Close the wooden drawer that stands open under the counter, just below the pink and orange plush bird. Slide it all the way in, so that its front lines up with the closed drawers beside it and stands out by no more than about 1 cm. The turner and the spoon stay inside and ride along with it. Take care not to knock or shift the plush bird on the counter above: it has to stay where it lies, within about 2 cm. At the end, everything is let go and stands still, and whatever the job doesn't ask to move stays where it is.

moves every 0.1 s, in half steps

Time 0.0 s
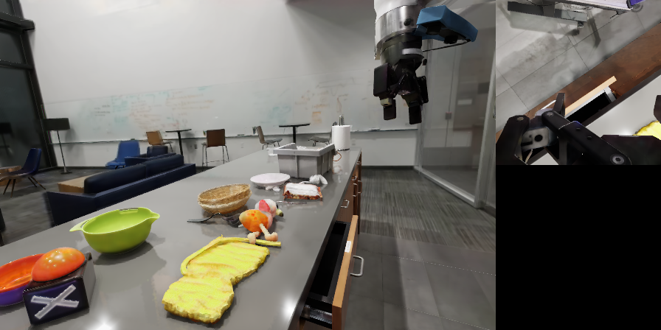C512 R582515372495596474414483453088e646446286

R503522513504498505460
R506544523506496508460
R513582547511494517460
R520610561515492524460
R526630572518490527460
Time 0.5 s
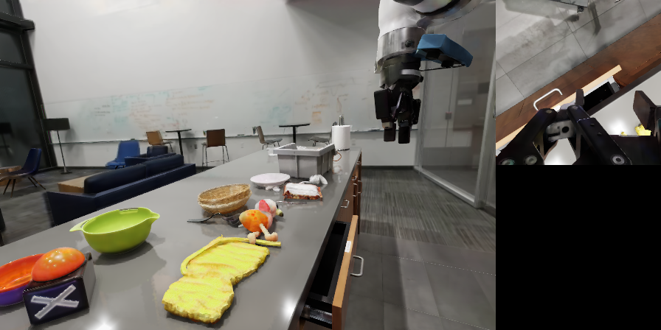C512 R583526379489597480416480449049e646446287

R529640575520490530460
R526642575519488531460
R525642576519488531467
R523642577519490531477
R521642581520490530487
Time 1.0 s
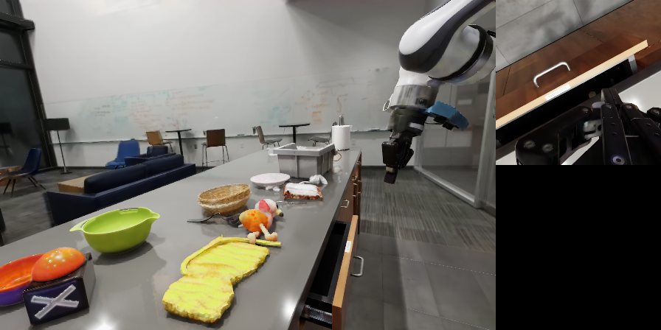C512 R588553393471595491425471441002e646444295

R520644583520488530500
R520646583520488527500
R522648586522488526500
R525652589522488523500
R529654596522488520500
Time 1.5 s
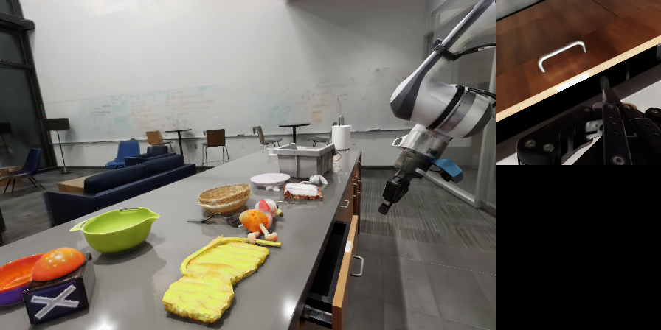C512 R590578404450586500436463433000e637443319

R530656608524486519500e346552705
R531660615524486519500e347578712
R530664616525484521500
R531662612522486520500
R530658608521486522500
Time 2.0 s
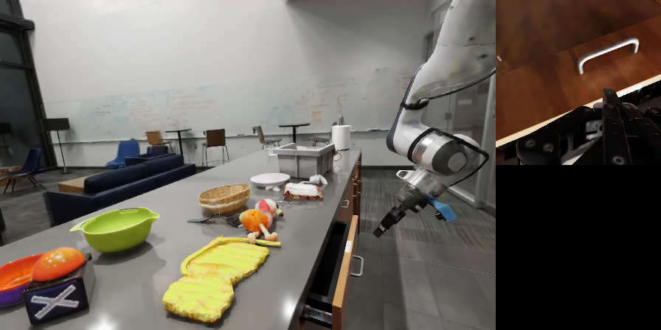C512 R595603419437577508446464424000e617454351

R518644600521488522500
R508630593518488521500
R493606585515490518500
R481582576513492515500
R472554566511496509500
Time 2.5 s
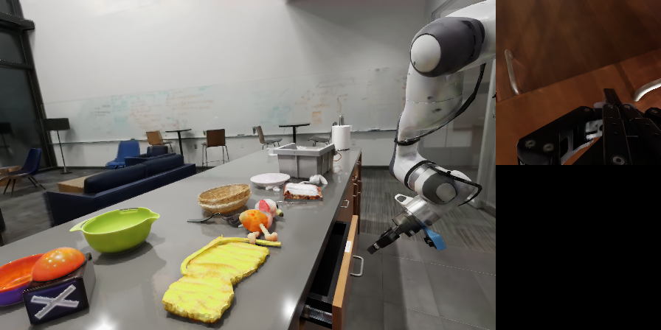C512 R596623432428569510455465418000e612474373

R468534555508498506500
R466516547507498505500
R467504541505500503500
R468500537
R469500534
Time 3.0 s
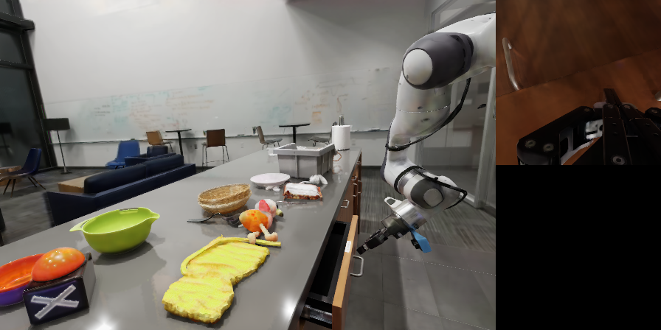C512 R590626437427567510457466416000e610479376

R464504535
R460506536
R447506542
R438506547
R433506551
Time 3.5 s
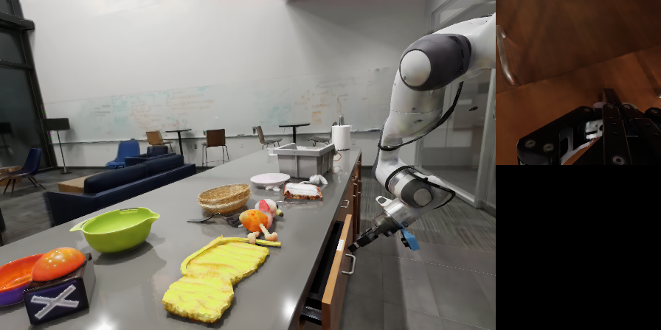C512 R583626441426567510457466416000e608480376

R432506552
R435506550
R441506547
R449506542
R458506538
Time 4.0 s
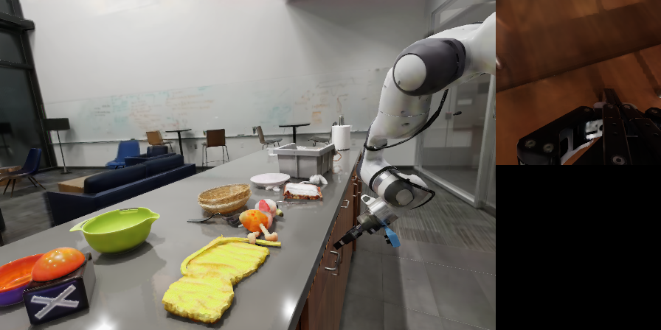C512 R573626446426567510458466416000e604482376

R469506534
R473506530
R482506525
R488506523
R506506513
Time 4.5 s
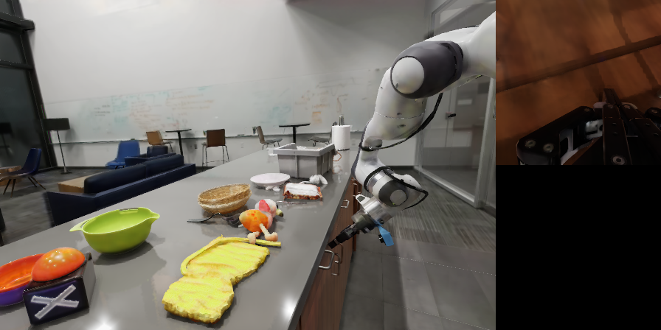C512 R569626448426567510458466416000e603483376

R519506505
R545496491502504499540
R570484478502504499540
R591460465503504500540
R598434455503502503540
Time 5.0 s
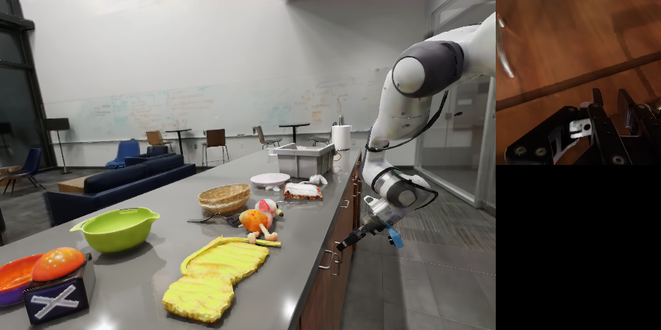C512 R579627446428569511455466417028e605482376

R582420455503500503540
R565416459502498506540
R535432468502496506540e545438470
R515452474503496503536
R503470482503496503527
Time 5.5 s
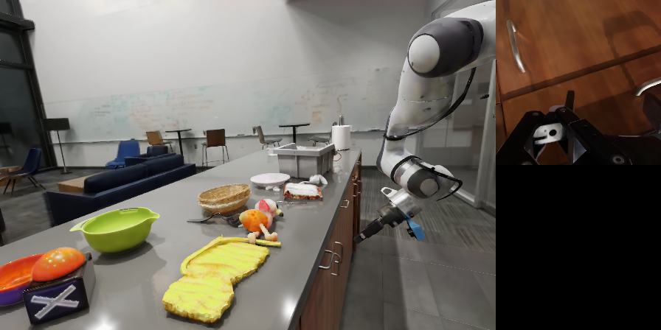C512 R589618441428568512454466418076e610474373

R498480486503496503517
R498484488501496502507
R501486492
R502484496
R504486499
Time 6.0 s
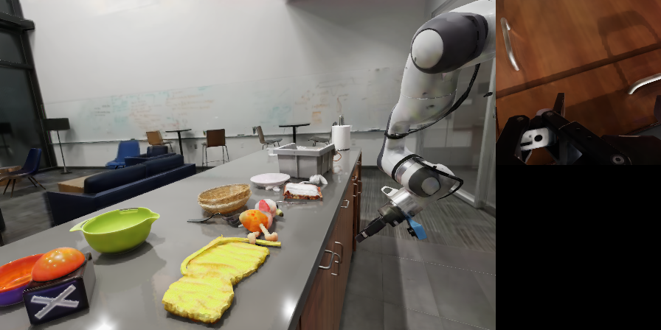C512 R588616440427567511456466417088e612472372

R504492499
hold
hold
R499506498
R498506501
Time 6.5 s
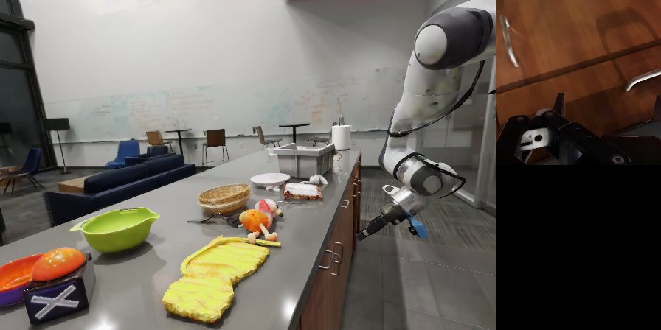C512 R589615439426567511456466417088e613471371

R500506503
R500504503
R501504504
R500504503
R500504503
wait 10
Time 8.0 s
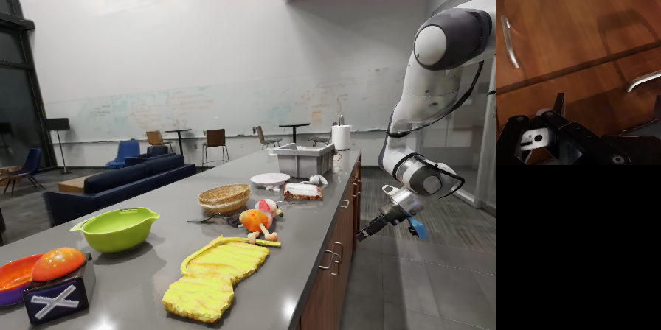C512 R589616440427567511456466417088e613471371

hold
hold
hold
hold
hold
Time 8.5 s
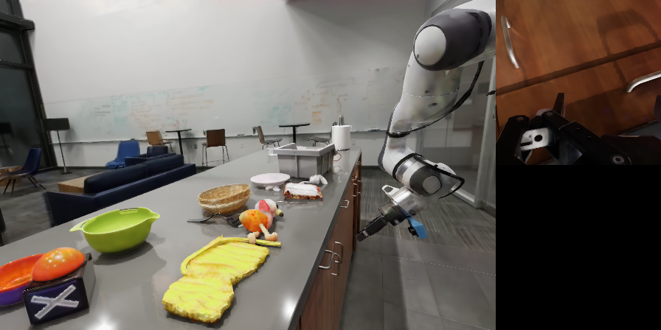C512 R589616440427567511456466417088e613471372

done
